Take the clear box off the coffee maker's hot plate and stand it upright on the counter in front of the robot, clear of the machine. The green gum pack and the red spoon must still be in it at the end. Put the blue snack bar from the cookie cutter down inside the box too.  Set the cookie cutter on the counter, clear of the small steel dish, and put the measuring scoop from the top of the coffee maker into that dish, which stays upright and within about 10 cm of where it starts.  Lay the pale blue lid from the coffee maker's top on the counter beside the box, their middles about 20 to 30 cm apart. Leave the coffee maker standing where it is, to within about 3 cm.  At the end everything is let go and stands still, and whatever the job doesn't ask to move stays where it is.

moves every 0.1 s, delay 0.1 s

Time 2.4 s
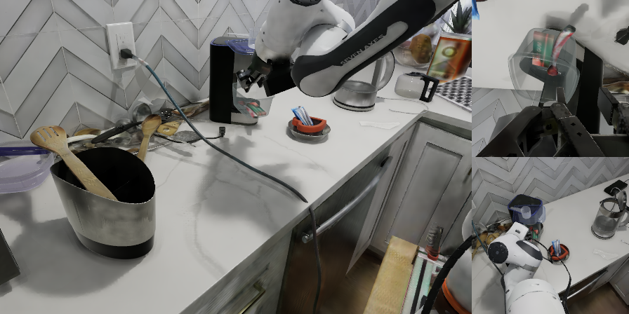C532 R513579462482574565413520454039e595491341

R489498515504502504500
R489497514504502504500
R490497514504501504500
R491497513503501504500
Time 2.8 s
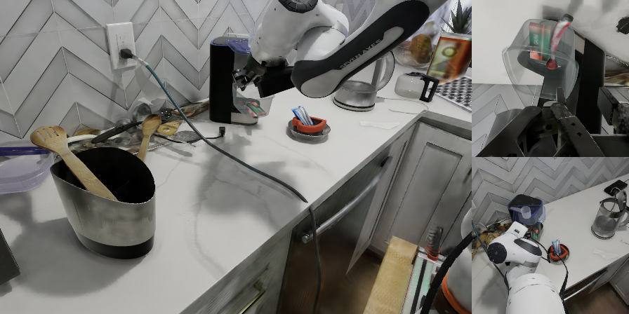C532 R511579465482571568412519457039e593492343

R493498510503500503500
R495498508
R496498506
R497497505
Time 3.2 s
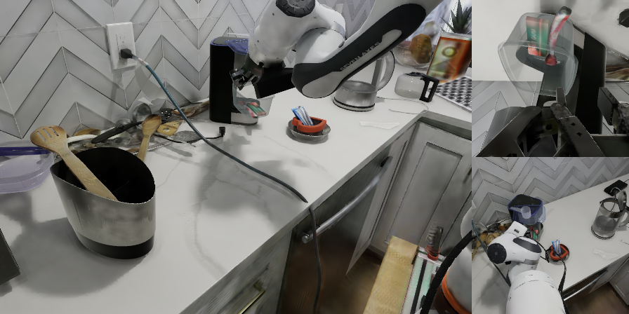C532 R509579467481569569411518458039e592492345

R497497505
R498497504
R499499503
hold
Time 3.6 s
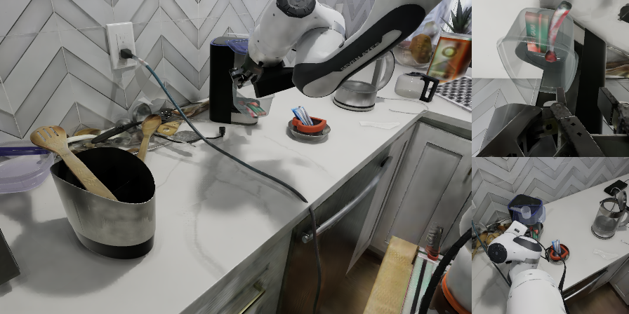C532 R509578468480568570411517458039e592493346

hold
hold
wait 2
R498513507500501500500
R496523512500502500500
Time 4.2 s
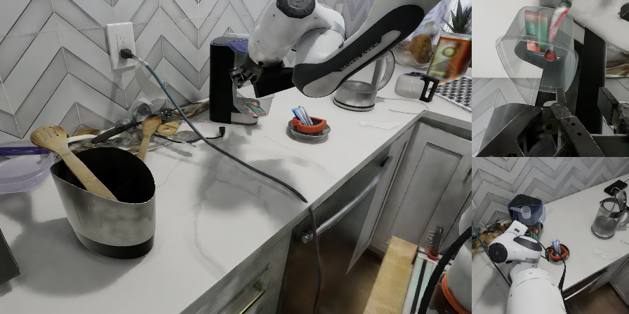C532 R509578468480568570411517458039e592493346

R495528515
R494529518
R494525518
R495519517500501500500
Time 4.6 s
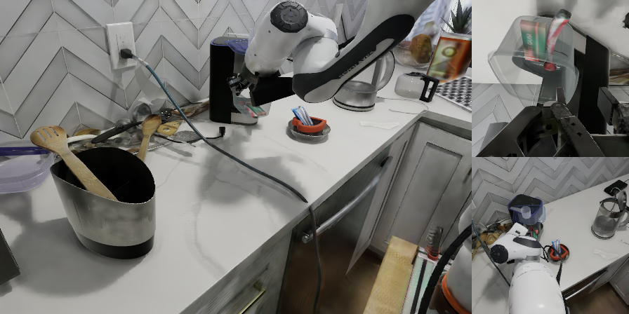C532 R508586471481568570410517459039e589495351

R496515515
R497508511
R498506510
R499505509
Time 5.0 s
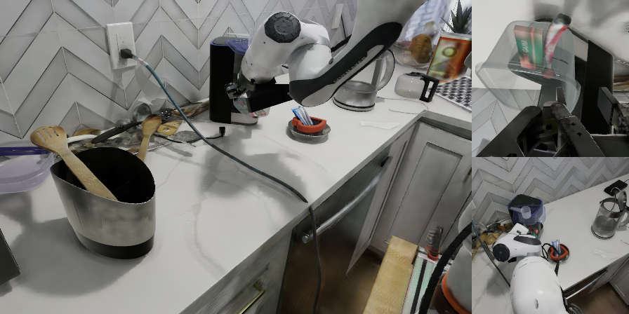C532 R506591474482569570410517460039e587497356

R499505509
R499506509
R499507508
R499506507
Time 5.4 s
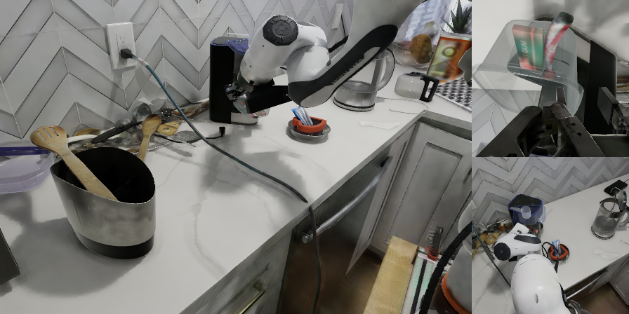C532 R506592476482569571410517460039e586498358

R499504505
R499502504
R500500503
R500499502
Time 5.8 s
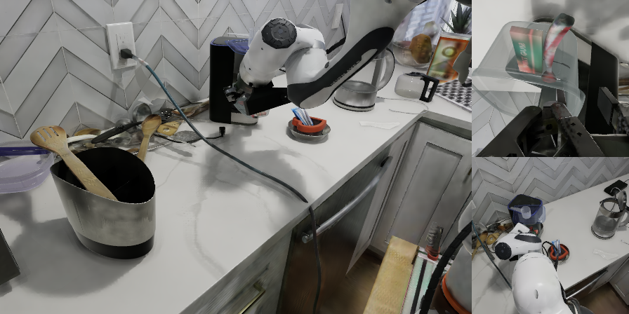C532 R506594478482569570410517460039e585499360

hold
hold
hold
hold
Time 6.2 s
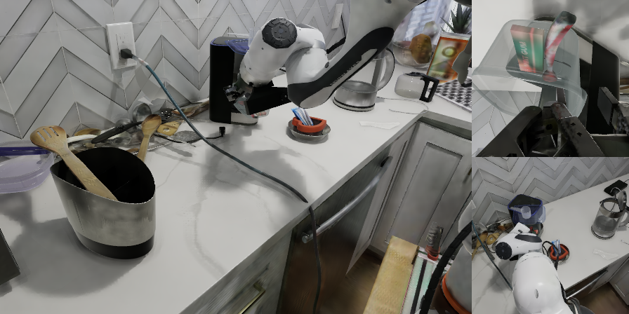C532 R506594478482568571410517460039e585499360

hold
R498500499
hold
hold
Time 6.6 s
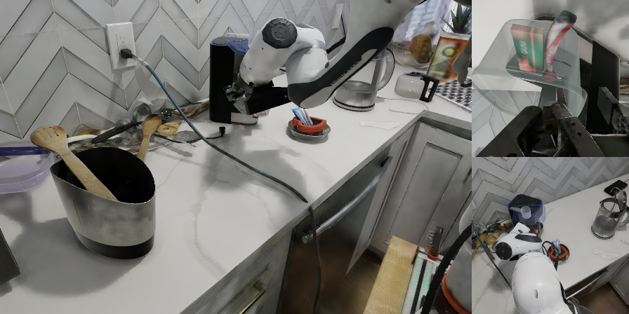C532 R506594478481568571410517460039e585499360

hold
hold
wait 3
R501500500500501500460
R501500500500501500460
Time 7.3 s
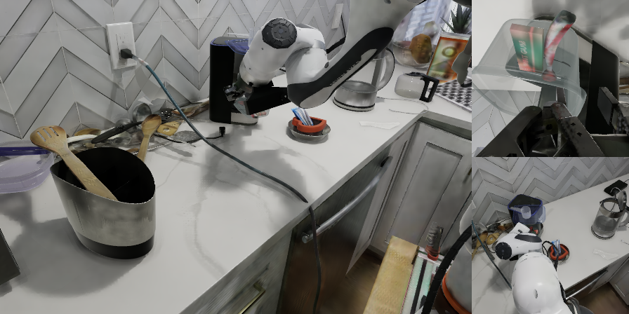C532 R506594478481568571410517460038e584499360

R501500500500501500463
R501500500500501500473
R501500500500500500483
R501500500500500500493
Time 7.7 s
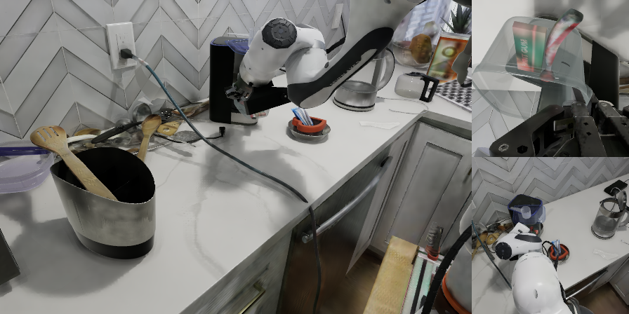C532 R506594478481568571410517460006e584499360

R501500500500500500495
R501500500500500500495
R501500500500500500495
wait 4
R510492497
R520483495
R524482493
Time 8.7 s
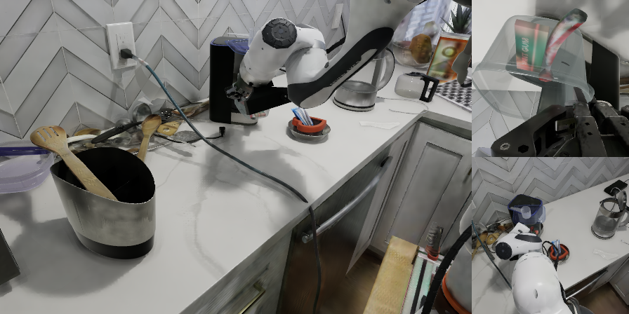C532 R506594478482568571410517460004e585499360

R524483490
R520487487
R516491486
R514493486
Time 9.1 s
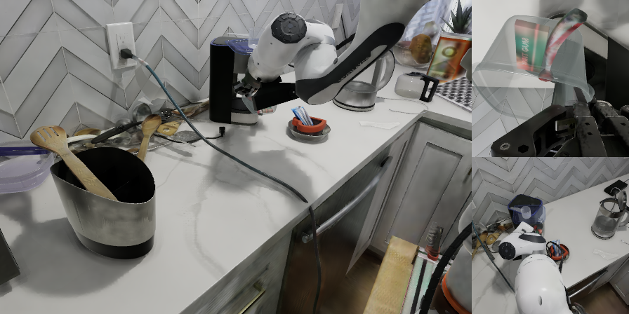C532 R512590479483567572409518462004e587497357

R513494487
R512494488
R510494490
R507494491
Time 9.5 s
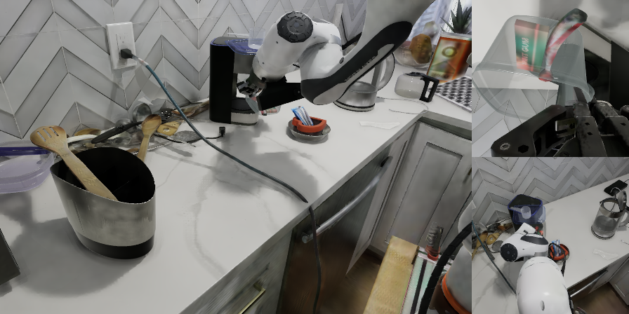C532 R515590477483568572409517462004e589496355

R505495492
R503495492
R503495492
R503495493
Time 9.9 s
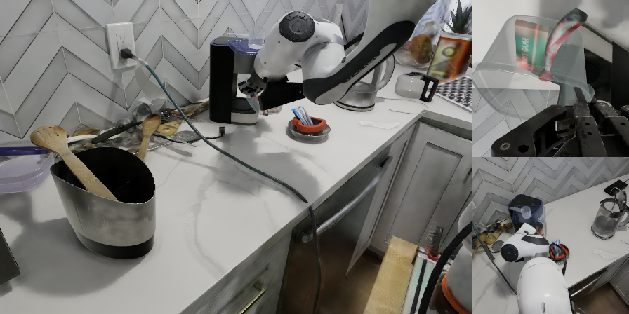C532 R515589477483568572409518462004e589496355

R503496494
R503497495
R501499496
R500500498
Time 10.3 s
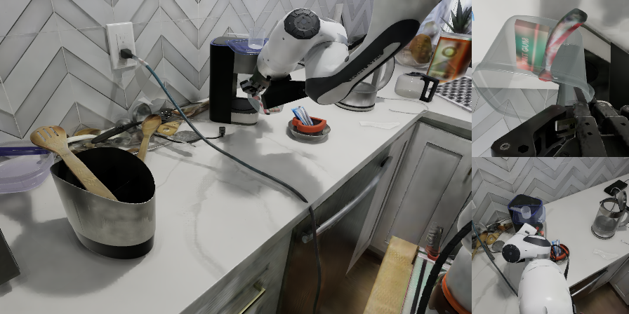C532 R516588476482568571410517460004e590495353

hold
R498501501
R498501501
R499501502
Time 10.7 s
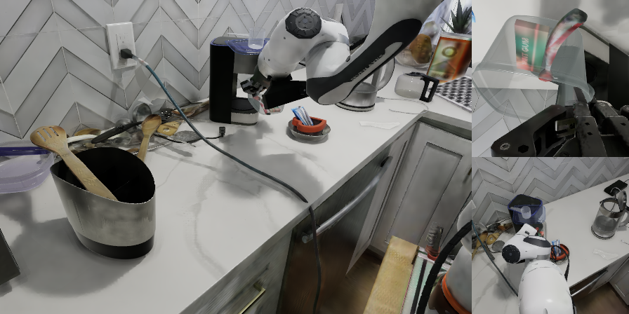C532 R516588475481568571410517460004e590495353

R499501502
R499501502
R499501502
R499501502
R499501502
R499501502
R499501502
R499501502
R499501502
R499500502
R499499502
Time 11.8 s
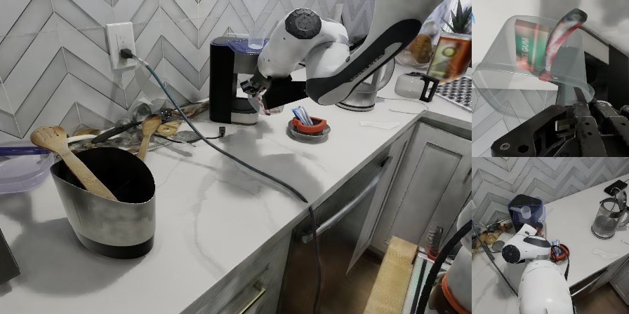C532 R516588475481569570410517460004e590495353

R499499502
hold
hold
hold
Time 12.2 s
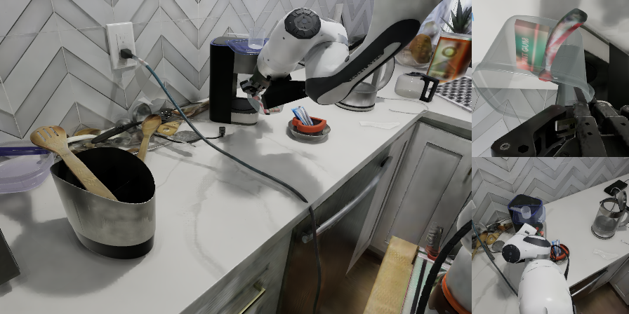C532 R516588475481568571410517460004e590495353

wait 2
R511501489
R522502479
R532502468499501500495
R529502456
R521500446499501500495
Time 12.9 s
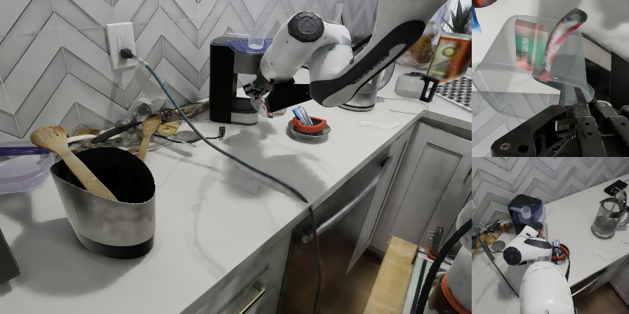C532 R519590473482569570410518460004e591494351

R513500439
R509499451
R505500451501502500495
R504501451501503499495
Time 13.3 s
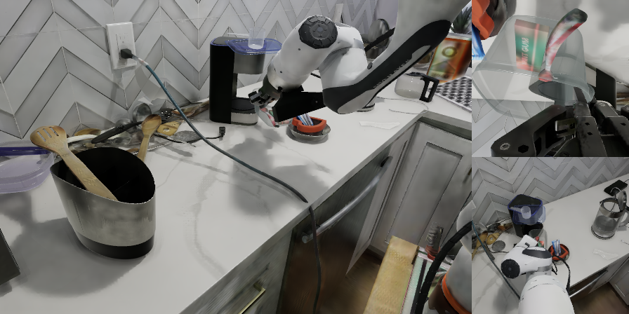C532 R522592460482570569410516459004e595492343

R502503446501503499495
R503501456501503499495
R504501455501503499495
R504501454501503499495
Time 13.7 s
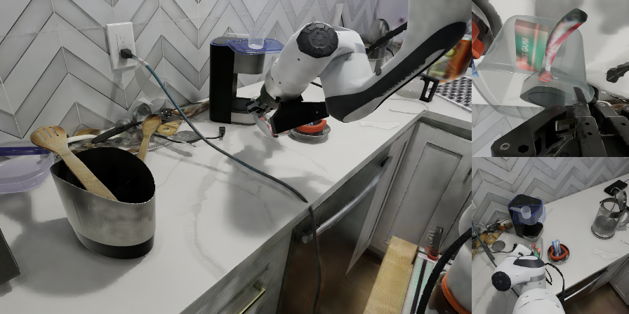C532 R520593449482571568410516460004e597491337

R503503449501504499495
R504501458501504500495
R504504459501504500495
R505506463501503500495
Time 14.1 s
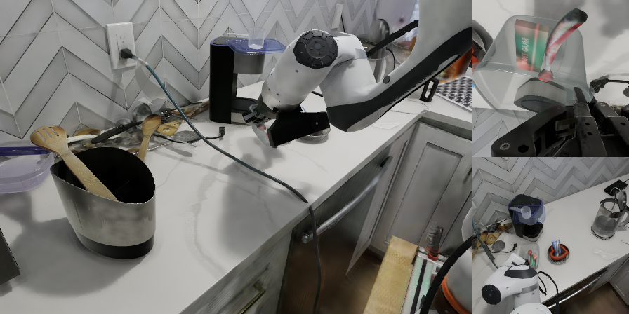C532 R518595437484572568410517461004e599490331

R505509464500503500495
R505509467500503500495
R506504476501503500495
R507505483501503500495
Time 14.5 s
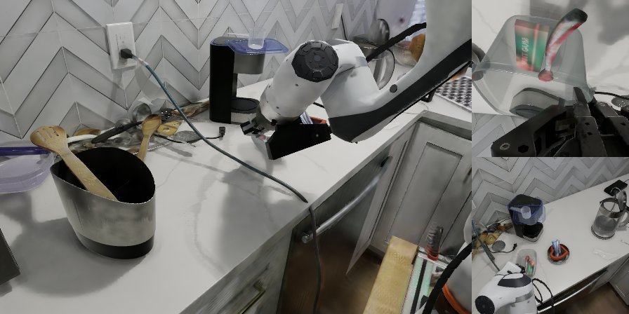C532 R517599429485572567409517461004e600490328

R507506488502503501495
R507508491
R506508492
R505509494
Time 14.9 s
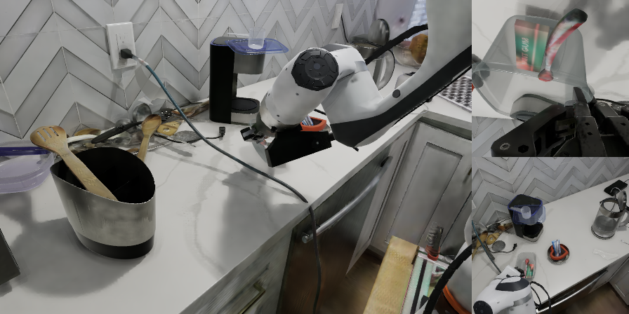C532 R518601426486572568409517463004e600490327

R504510495
R503510496
R503509497
R503506498
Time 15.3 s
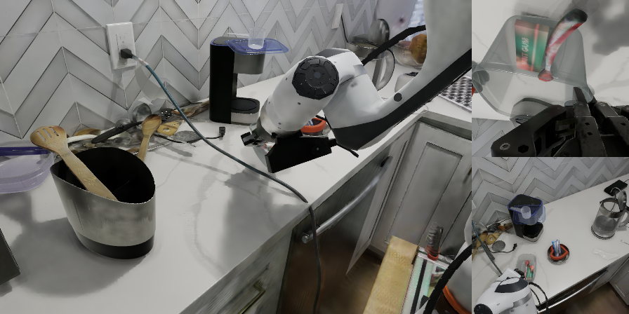C532 R518604425486572568408516463004e600490328

R503503498
R503501499
R503501499
R503501499
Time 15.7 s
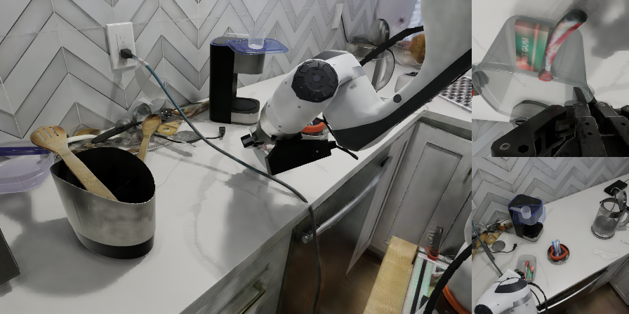C532 R518605425486572568408516463004e599490328

R503501499
R503501499
R502501498
R502501498
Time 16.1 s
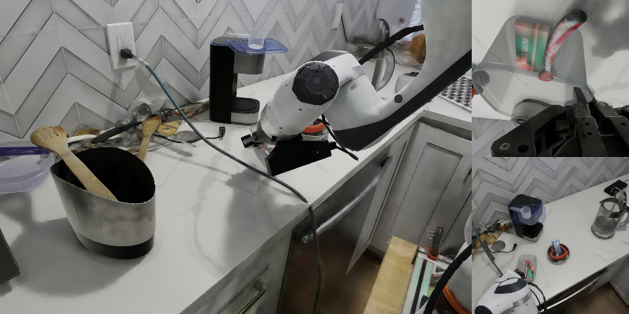C532 R518605425486571569408517464004e599490328

R501501497
R501501497
R501501497
R502501498
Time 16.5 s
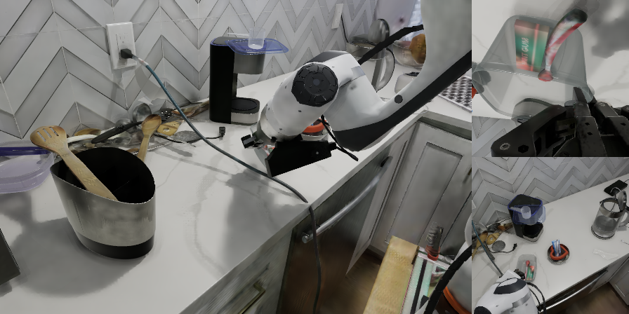C532 R518605425486571569408517464004e599490328

R502501498
R502501498
R502501498499500500540
R501501498499500500540
R501501499499500500540
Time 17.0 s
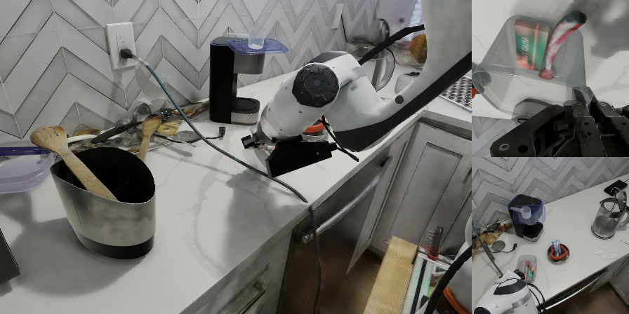C532 R519605424487571569408518464010e599490328

R498497502499500501540
R497495503500500501540
R496495503500500501536
R496495502500499501527
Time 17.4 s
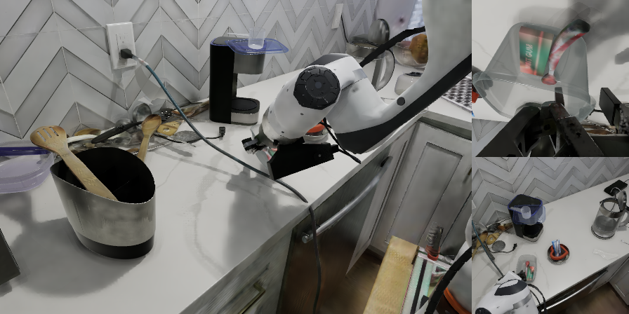C532 R520606424487571569408518464047e600490328

R496496501500499501518
R497498501500499500509
hold
hold
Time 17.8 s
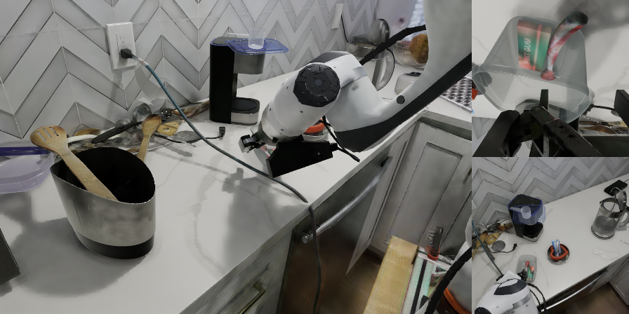C532 R519605424486571569408517464070e600490328

hold
hold
hold
hold
hold
